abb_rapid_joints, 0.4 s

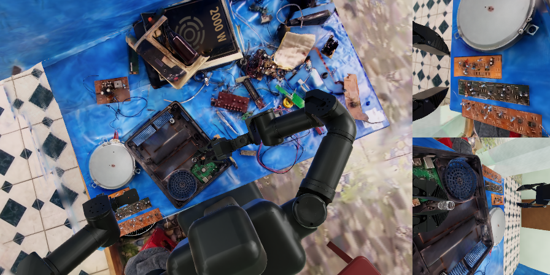R joints 103 -124 -48 -113 -45 -14 4, 281 -33 81, 11 86 -51, 99 -13 0, 17. L joints -131 60 -163 -141 23 62 -35, 290 375 111, 3 27 -96, -99 13 1, 59. Camera 245 -57 1401, 7 -4 -100, -49 -87 0
T_ROB_R: MoveAbsJ [102.8,-124.3,-47.5,-112.9,-45.5,-13.8,3.8], vmax, fine, tool0;
T_ROB_R: g_MoveTo 16.8;
T_ROB_L: MoveAbsJ [-131.5,59.9,-163.2,-141.1,23.3,62.0,-35.3], vmax, fine, tool0;
T_ROB_L: g_MoveTo 58.5;

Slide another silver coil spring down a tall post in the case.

T_ROB_R: MoveAbsJ [103.8,-125.0,-47.6,-111.8,-45.0,-14.5,3.5], vmax, fine, tool0;
T_ROB_R: g_MoveTo 11.3;
T_ROB_L: g_MoveTo 57.8;
